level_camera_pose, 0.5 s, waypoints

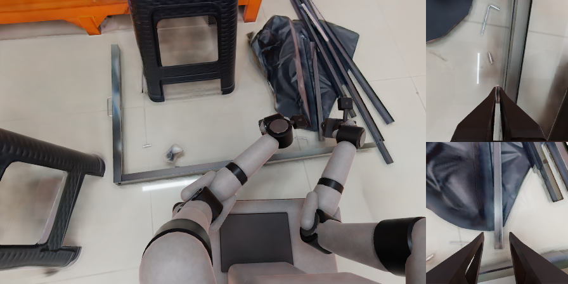R 481 851 341, 3 87 50, 100 0 -5, 40. L 254 823 267, 30 95 -9, 22 -16 -96, 6. Camera 929, 4 95 30, 100 -5 0
R620713335503587550600500495040 L564706317530595491522484404006

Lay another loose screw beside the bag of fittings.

R621712335503587550600500495040 L515706314529595491527482405000
